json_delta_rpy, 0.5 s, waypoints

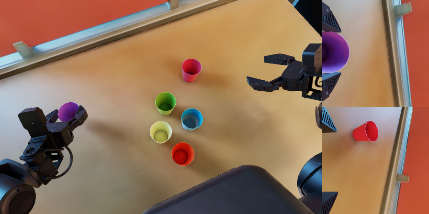R 375 -442 139, 75 32 -58, 40 -92 1, 108. L 497 224 111, 74 -18 -64, -23 -97 0, 78. Camera 151 22 766, 33 -14 -93, -40 -92 0

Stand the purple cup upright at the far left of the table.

{"left": {"position": {"x": -2.2, "y": 55.6, "z": -25.4}, "rotation": {"roll": 0.3, "pitch": -0.1, "yaw": 2.8}, "grip": 0.34}}
